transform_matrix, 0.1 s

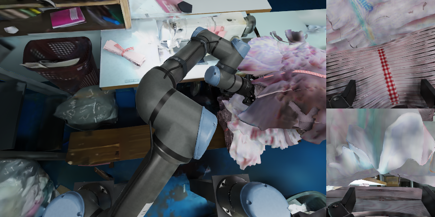R 372 -739 63, 21 86 -47, -98 21 -5, 88. L 435 -487 119, -9 -91 -42, 94 -21 25, 87. Camera 95 22 792, 38 -4 -92, -4 -100 3
right matrix: -0.056 -0.976 0.210 0.372 -0.466 0.211 0.859 -0.739 -0.883 -0.049 -0.467 0.063; gripper: 0.088
left matrix: 0.317 0.944 -0.090 0.435 0.369 -0.210 -0.905 -0.487 -0.874 0.253 -0.415 0.119; gripper: 0.087

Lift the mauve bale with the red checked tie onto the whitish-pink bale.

right matrix: -0.056 -0.976 0.212 0.372 -0.465 0.213 0.859 -0.739 -0.883 -0.050 -0.466 0.061
left matrix: 0.318 0.944 -0.089 0.435 0.372 -0.210 -0.904 -0.486 -0.872 0.255 -0.418 0.118
